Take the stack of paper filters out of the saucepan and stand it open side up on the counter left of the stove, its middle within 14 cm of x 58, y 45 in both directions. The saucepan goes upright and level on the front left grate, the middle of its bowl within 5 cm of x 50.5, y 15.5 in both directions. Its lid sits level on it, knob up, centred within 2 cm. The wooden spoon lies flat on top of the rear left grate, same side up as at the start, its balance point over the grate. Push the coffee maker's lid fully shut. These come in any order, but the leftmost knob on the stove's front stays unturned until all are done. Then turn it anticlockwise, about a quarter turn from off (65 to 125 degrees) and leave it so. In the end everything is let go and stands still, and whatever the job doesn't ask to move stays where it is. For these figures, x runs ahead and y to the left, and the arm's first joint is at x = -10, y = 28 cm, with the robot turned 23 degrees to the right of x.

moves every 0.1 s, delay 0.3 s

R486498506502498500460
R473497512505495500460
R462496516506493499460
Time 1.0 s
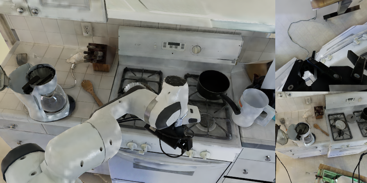C552 R540728357511597481429521568087e444640291

R453494518508492499460
R449493518510492499460
R448493517511492498460
R448494517511492498460
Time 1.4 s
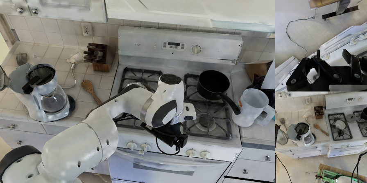C552 R534728360511598483427520565060e442641289

R448495517511491498464
R449495517511492498473
R449496517511492498482
R450496517511492498492
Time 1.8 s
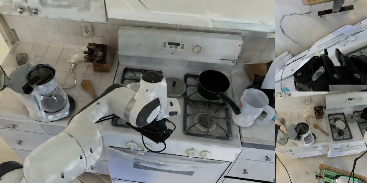C552 R521726366513599491422516560022e436643281

R450496517510492499500
R450496518510493499500
R450495518511493499500
R451496518511493499500
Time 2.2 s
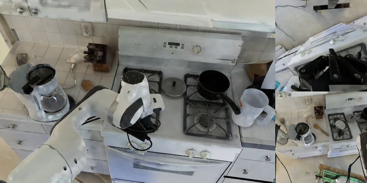C552 R507724372514599500417512554000e432647272

R451496518511493499500
R451496518511493499500
R452496518511493499500
R452496518510493499500
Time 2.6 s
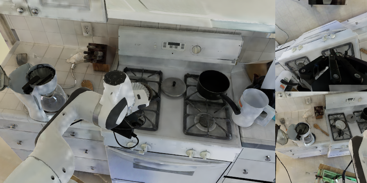C552 R493722378514599509412508548000e430651265

R451496518510492499500
R452496518510493499500
R452496518510493499500
R452496518511493499500
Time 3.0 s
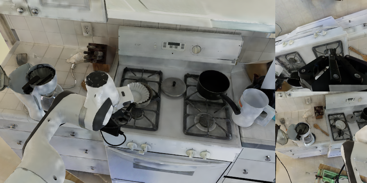C552 R480721384514597518409505541000e430654259

R453496517510493500500
R453496517510493500500
R453495517510493500500
R453495518510493500500
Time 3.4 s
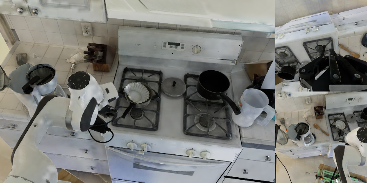C552 R466719390513595527406504533000e431656255

R453496518510492500500
R453496518510492500500
R453496518509492500500
R453497518509493500500
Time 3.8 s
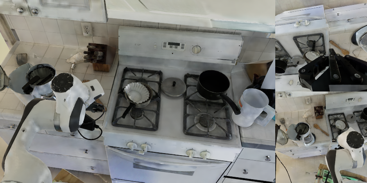C552 R453717395511593535403502526000e433657253

R452497519509493501500
R453498520508493501500
R452498519508492501500
R450497519508492502500
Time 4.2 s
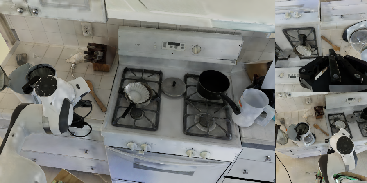C552 R439715400509589544402501518000e435657252

R449496518508492502500
R447495516508492503500
R446494514508492504500
R446494512508492505500
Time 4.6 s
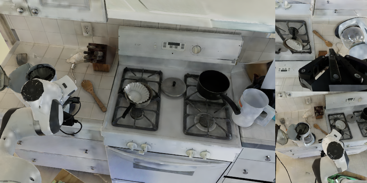C552 R426714405506585552400501510000e436656253

R445495509507492505500
R445495506507492506500
R445495504507492506500
R445495501507492507500
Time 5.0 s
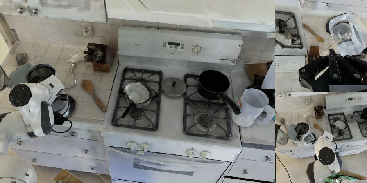C552 R412713409500580559400499502000e438654255

R445495498507493508500
R446496496507493508500
R446496493507493509500
R447497491507493509500
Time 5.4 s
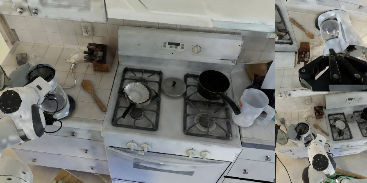C552 R397712409491576565400495493000e439653257

R449498489507493510500
R450499488506493510500
R450500486506493509500
R451501486506494509500
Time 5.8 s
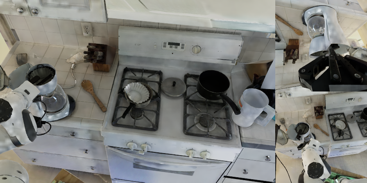C552 R384710407483570569402489486000e441652258

R451503486505495508500
R451504486504496507500
R452503487504496507500
R451502490503497506500
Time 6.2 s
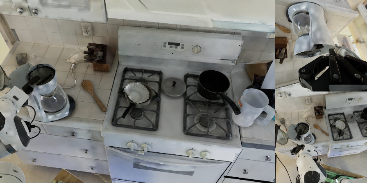C552 R367709403471563572404482477000e442650261

R451502493502498505500
R451502496501500503500
R451503497
R450502498
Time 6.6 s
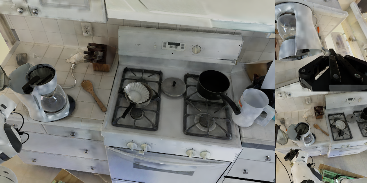C552 R353711397464559573407478472000e439650262

R453502508
R455502518
R466499533
R475496544
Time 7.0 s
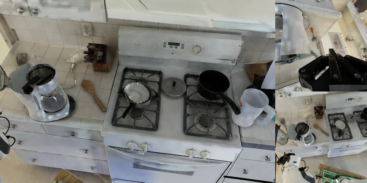C552 R339713395463558573407477471000e430651264

R491488545
R502481541
R518471532
R531465524
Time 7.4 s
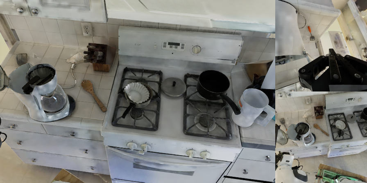C552 R331714402464557574407477473000e421652269

R537467519499497500500
R538474514499497499500
R539484516498497498500
R541490519498498497500
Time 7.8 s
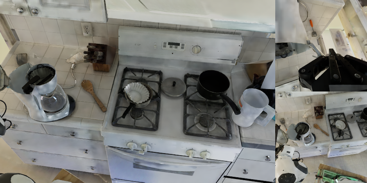C552 R337705412464556575407475474000e423649276

R540495519498498496500
R540499521497498496500
R539501521497498495500
R539506522495498493500
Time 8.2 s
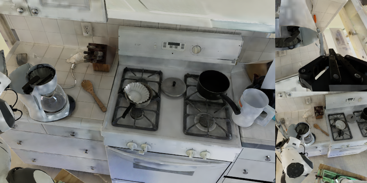C552 R349697419464556574407475473000e432645278

R539510522494497492500
R537512522494497491500
R535512522494497490500
R534513523493497490500
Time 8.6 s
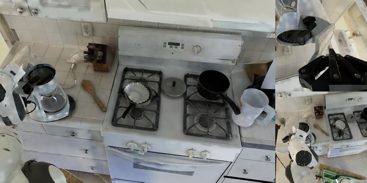C552 R362697426466560573406478474000e437643282

R531519523493497489500
R528522522493498488500
R521519518494498490500
R515519515495498491500
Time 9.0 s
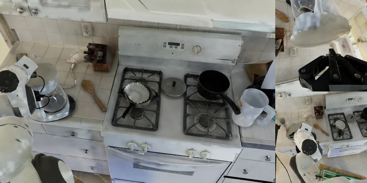C552 R374702432471567569404485475000e439642286

R511517512495498492500
R509517510496498493500
R508515509496499493500
R507512508497499494500
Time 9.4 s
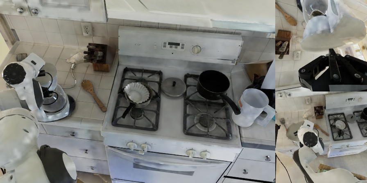C552 R380708437477573564404491475000e439641291

R506509507497499495500
R505507507498500496500
R505507506498500496500
R505507506498500496500
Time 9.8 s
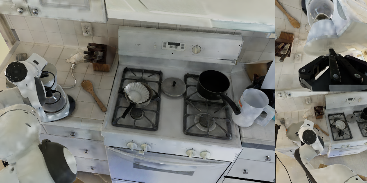C552 R383713439480576562403496474000e438641295

R505506506497500496500
R504504505498500497500
R503503504498501498500
R502503503
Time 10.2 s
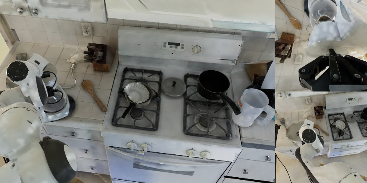C552 R384716440482577561404498474000e438640297

R502503502
R502503502
R502503502
R502503502
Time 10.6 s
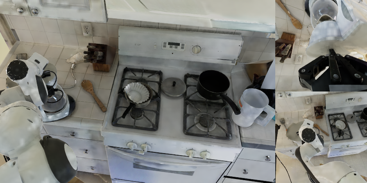C552 R384716440482578560404499474000e438640297

R502503501
R502503501
R501503500
R501503499
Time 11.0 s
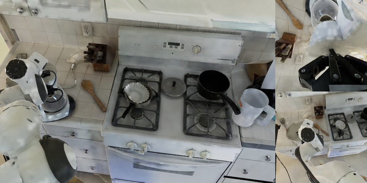C552 R384716441484578560403500474000e438640298

R501503499
R501503499
R511495499
R521486499
R534482500499499499500
R540477500
R541479500500496500500
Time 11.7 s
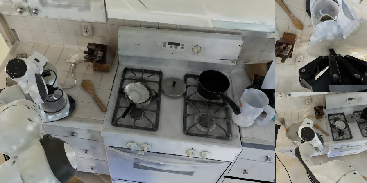C552 R385716441484579559403500475000e438640298

R539484499500494500500
R537492500499493500500
R536499501499492500500
R532507504499492501540
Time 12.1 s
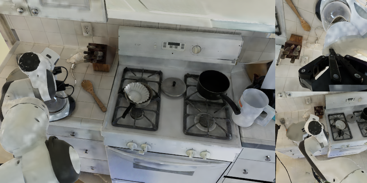C552 R399715444486581557403501475000e440640298

R529514507498492501540
R523521510498492501540
R519525513498492501539
R513529516499492501530
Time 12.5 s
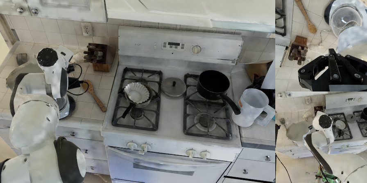C552 R412717445485584553405502470007e443640299

R509530520499492501521
R505528524501492501512
R504528527501492501500
R504529529502493501500
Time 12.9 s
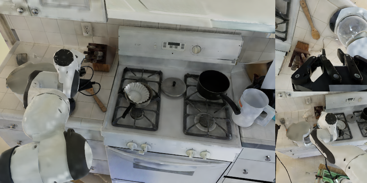C552 R421728447484587546406502465043e446640306

R504528529502494501500
R505529530502494501500
R506530531501494501500
R507529531502494500500
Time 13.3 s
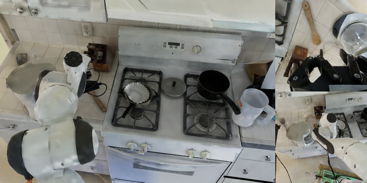C552 R424741452482589541409501459051e448641317

R508530532502494500500
R510531533502494500500
R511530532502494499500
R512530533502494499500
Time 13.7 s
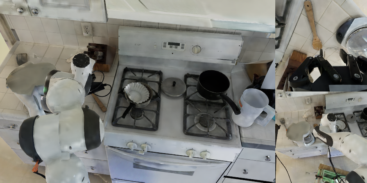C552 R427753457481591536411499454051e451645329

R511527532502494499500
R510523530503495498500
R509518527503495498500
R506508522504496498500
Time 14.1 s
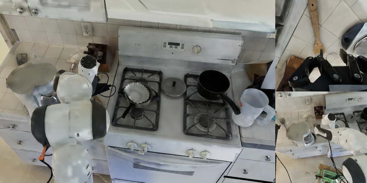C552 R430765462479592532414497450051e453650340

R505504520504497498500
R505501519504497498500
R505500517504497498500
R505500516504497498500
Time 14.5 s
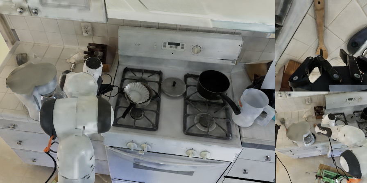C552 R432774466478593529415497447051e455655348

R505500515504497498500
R505499514504497498500
R505499514504497498500
R505498514504498498500
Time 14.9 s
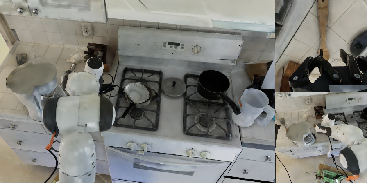C552 R433777468478593529416497446051e456657351

R504496513504498498500
R503493511504498498500
R502491510504498499500
R502489509504498499500
